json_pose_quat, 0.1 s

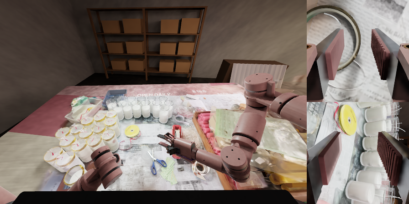R 384 -39 203, 62 65 -44, 45 16 88, 37. L 303 215 51, 23 13 -96, 50 -87 0, 28. Base. Camera 53 2 703, 80 0 -60, -1 -100 0
{"right": {"position": [0.384, -0.039, 0.203], "rotation": [0.141, 0.399, 0.749, 0.510], "gripper": 0.037}, "left": {"position": [0.303, 0.215, 0.051], "rotation": [0.034, -0.957, -0.257, -0.130], "gripper": 0.028}, "base": [0.000, 0.000, 0.000]}

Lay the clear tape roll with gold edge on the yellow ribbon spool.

{"right": {"gripper": 0.038}, "left": {"position": [0.303, 0.214, 0.049], "rotation": [0.033, -0.957, -0.258, -0.131]}}
